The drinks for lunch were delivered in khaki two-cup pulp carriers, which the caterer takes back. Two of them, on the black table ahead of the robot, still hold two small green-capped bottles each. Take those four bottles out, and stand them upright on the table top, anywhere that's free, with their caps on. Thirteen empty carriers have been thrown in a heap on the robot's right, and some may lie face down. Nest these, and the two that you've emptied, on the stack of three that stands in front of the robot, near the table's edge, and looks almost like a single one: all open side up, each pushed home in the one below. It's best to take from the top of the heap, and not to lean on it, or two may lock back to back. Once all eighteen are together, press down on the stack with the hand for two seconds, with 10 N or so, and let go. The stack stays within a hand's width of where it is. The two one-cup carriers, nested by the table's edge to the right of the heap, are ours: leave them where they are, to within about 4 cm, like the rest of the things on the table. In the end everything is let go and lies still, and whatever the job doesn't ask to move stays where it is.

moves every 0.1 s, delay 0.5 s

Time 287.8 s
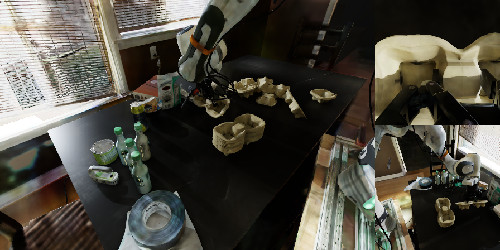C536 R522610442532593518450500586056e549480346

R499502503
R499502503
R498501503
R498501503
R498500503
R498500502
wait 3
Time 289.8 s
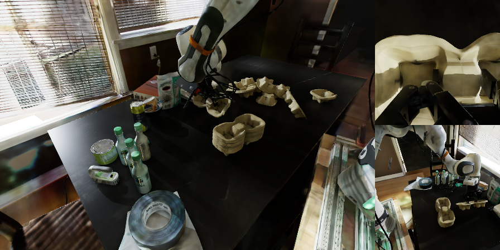C536 R523608443533593517441506580056e550479347

R515479465481476503490
R515481463481475504490
R516483462481475505490
R517486461482475505490
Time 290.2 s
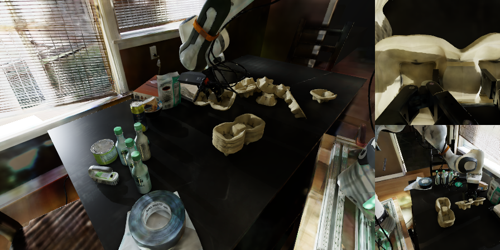C536 R525602439532594509425519564056e556473348

R518487461482475506490
R518490461482475506490
R518491460482475507490
R516492461483475508490
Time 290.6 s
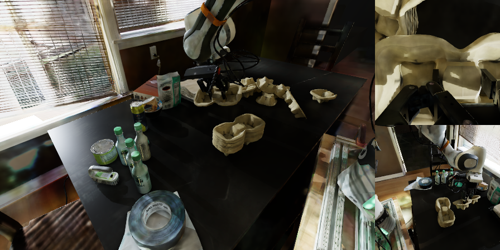C536 R529598432530595500413527541056e562468349

R515493462483475509490
R514493463483476510490
R513493463483477510490
R513493461483477511490
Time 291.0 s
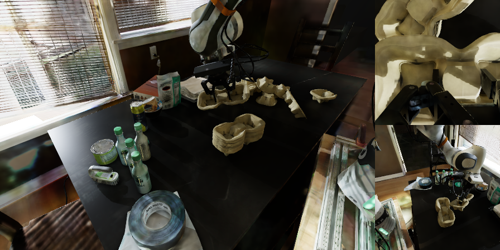C536 R533597424528596491406529515056e568463349

R514493458483477512490
R514494455483477513490
R515494454483478513490
R513499458485480513490
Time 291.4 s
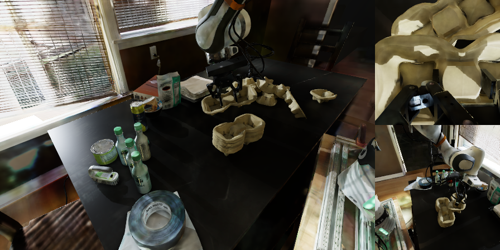C536 R538597417527595484404525488056e573460349

R511504463487482512490
R507516472491488510490
R502525480494493508490
R499522487497497506490
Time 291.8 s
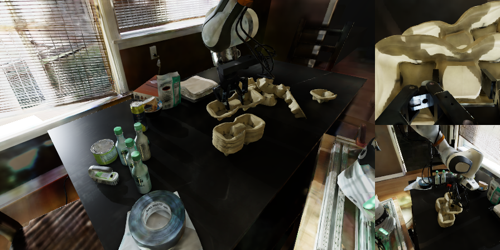C536 R542597408524594475408514463056e577458349

R497523492498498505490
R497524495499499504490
R496524496499499504490
R497524497500500504490
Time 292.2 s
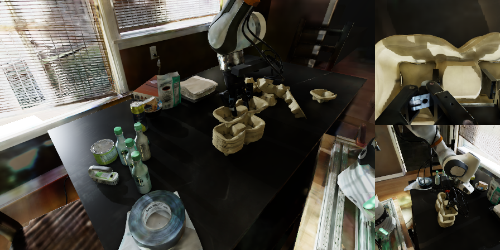C536 R546601401522592469414504450056e579457349

R496517497500500504490
R496515498500500504490
R495513498499500504490
R495513498499500505490
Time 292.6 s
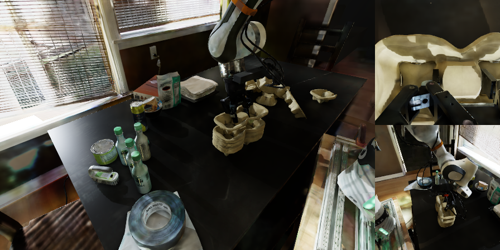C536 R546607399522592468414503449056e576459351

R495510498499500504490
R495510499500499504490
R495511500500499504490
R495512500500500504490
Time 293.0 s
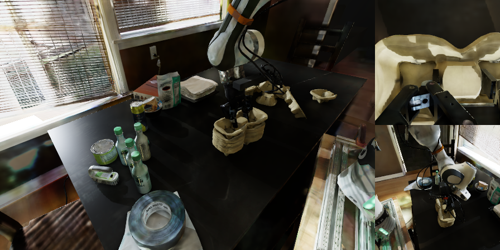C536 R547611399522592468414503449056e573461352

R495512500500500504490
R495510500500500504490
R495507500500500504490
R495505500499500504518
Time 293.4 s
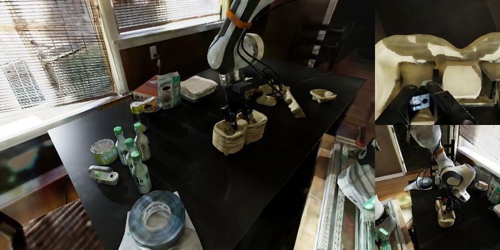C536 R547614399522592468414503448056e572462353

R495504500499500504518
R495504500500500504518
R495504500500500504511
R496503500
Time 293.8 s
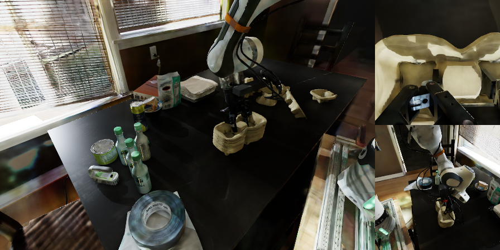C536 R547616399522592468414503449056e571463354

R498502499
hold
hold
hold
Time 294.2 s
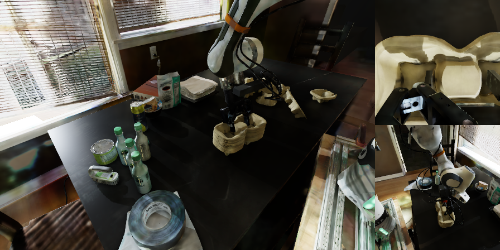C536 R546616399520593468414501449074e571464354

R501499498
R501499498
R501499498
R501499499
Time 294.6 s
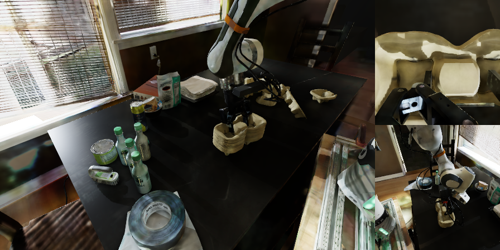C536 R545617399519593468414499449074e571464355

R501499499
hold
hold
R500498499
R500498499
R500498500
R500498500
R500498500
R500498499
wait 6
R499490502
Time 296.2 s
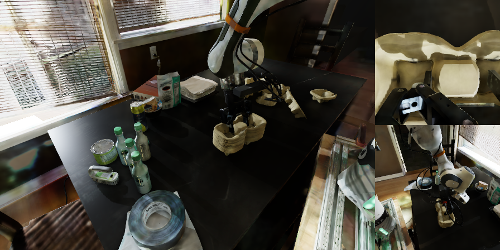C536 R545617398518593468414499449074e572463354

R498479503
R500461507500500498478
R504445509500501496478
R514434517502504492482
R523427523504507489492
R533428530505509487500
R539431533506509486500
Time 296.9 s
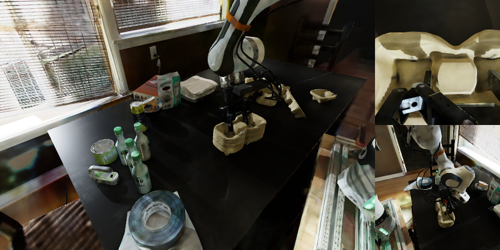C536 R544614399517593468414498449070e574461353

R541446534506508486500
R539459533505508487500
R538469532505507487500
R529479526503505489500
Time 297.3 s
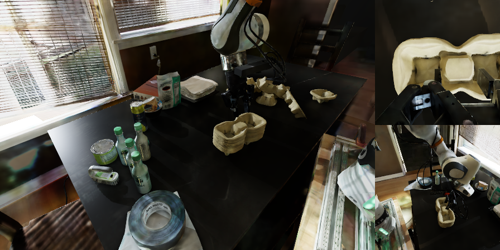C536 R548598404520593470412504452052e582456349

R531484528504505488500
R534486532504506488500
R539486537505507487500
R533488532504506488500
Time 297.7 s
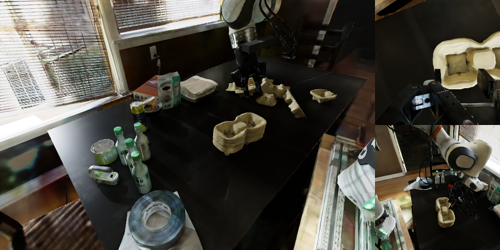C536 R558582412526593473409514460052e591451345

R535491534504505488500
R536494536504505487500
R540496540505506487500
R534497535504505488500
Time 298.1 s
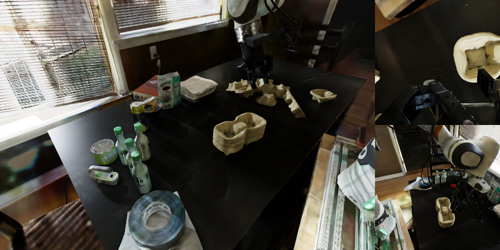C536 R568577420531592475408522466052e592451346

R535498536504505488500
R536499538505505488500
R540499542506505487500
R533499537505504488500
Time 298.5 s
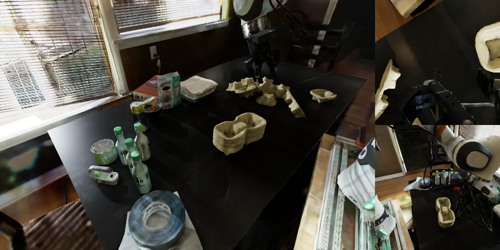C536 R577576427535591477408528472052e592452348

R534503539506504488500
R534507541507505488500
R538510544507505487500
R533509539506504489500
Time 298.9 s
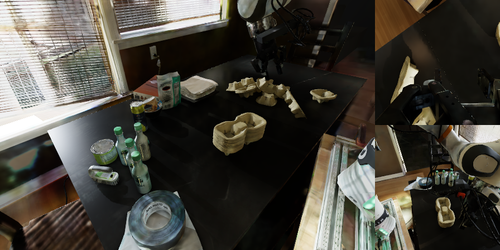C536 R585576434538590478409534477052e591453350

R533514539506504488500e483521528
R533518539507504488500
R535522541508505487500
R528519535506504489500
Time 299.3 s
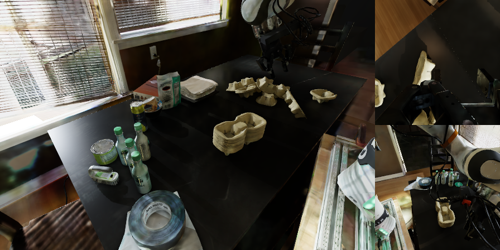C536 R593576441543588480410540484052e589455354

R526524534506504489500
R525528534507504489500
R527533535508504488500
R524528530506503489500
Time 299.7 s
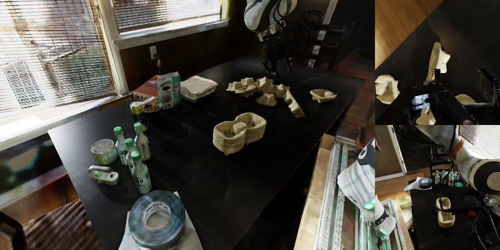C536 R603581450548586483412547492052e585460360

R523530529505503490500
R521529528505502490500
R519529527506502491500
R516527525505502492500
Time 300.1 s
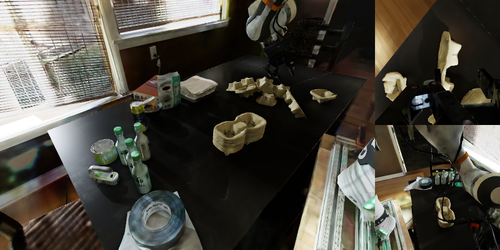C536 R610589456552584486415552499052e582465366

R514524523504502492500
R511516520503501494500
R509514518503501494500
R508512517503501495500
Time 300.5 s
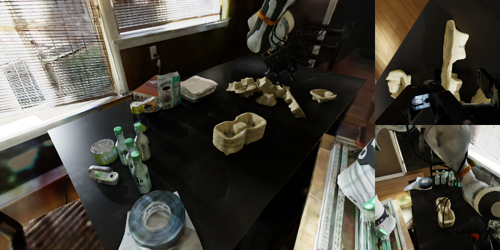C536 R615597460556582488418557504052e578471372

R507512516502501496500
R508512516502501496500
R508513515502501496500
R507514515502501496500
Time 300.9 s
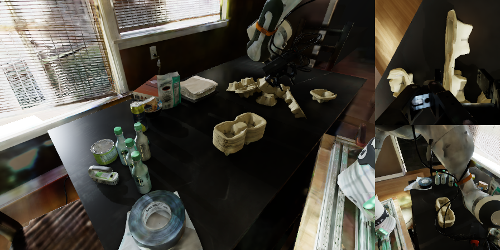C536 R618602463559580489420560507052e576476375

R506513514502501496500
R504511513502500496500
R503509512501500497500
R503507511
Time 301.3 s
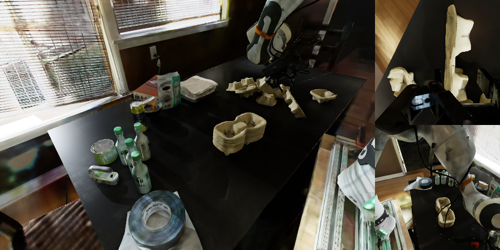C536 R619604464560579490421561509052e575478377

R502506510
R502505510
R502505510
R502505508
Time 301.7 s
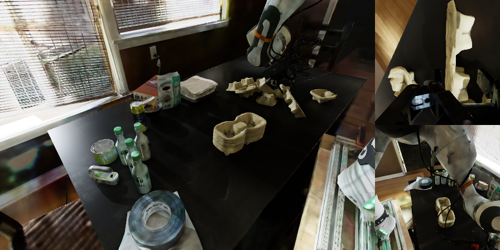C536 R620606465561579490422562510052e574480378

R502504506
R502502503
hold
R501497499
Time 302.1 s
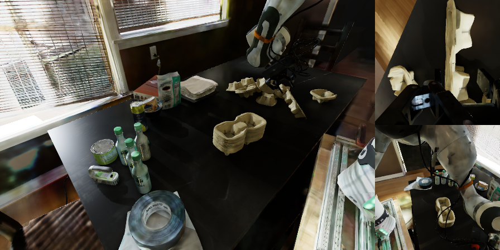C536 R620606466561578491422562511052e574481379

R501496498
R501496497
R500497497
R500497497
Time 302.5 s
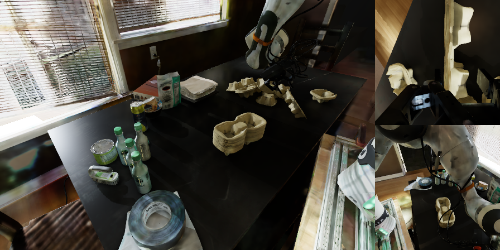C536 R621609468562578491423563511052e574483380

R499498498
R499498498
R499498498
R499498498
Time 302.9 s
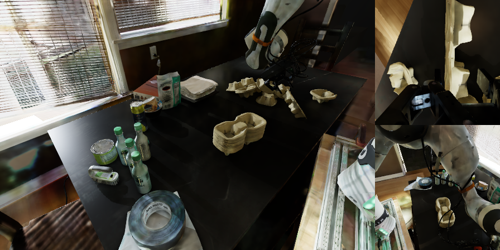C536 R621608468563577491424564511052e574484380

R499498498
R499499498
R499500498
R500501498
R500501498
R500501498
R509510496
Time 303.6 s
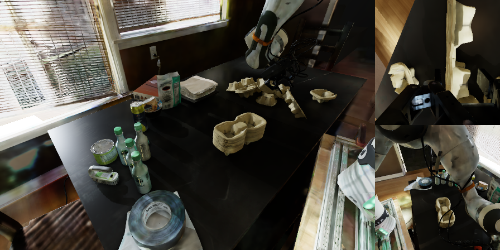C536 R621607468563577491424564511052e574483380

R517520495
R525530496
R531538499502499501500
R529537502503498500500
R527536504502498500500
R524535505502498499500
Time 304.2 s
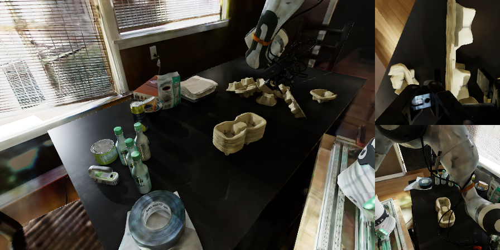C536 R622608467563577489424564511052e574484381

R520532506502498500500
R519530507502498500500
R514522508502498500500
R510515509502498499500
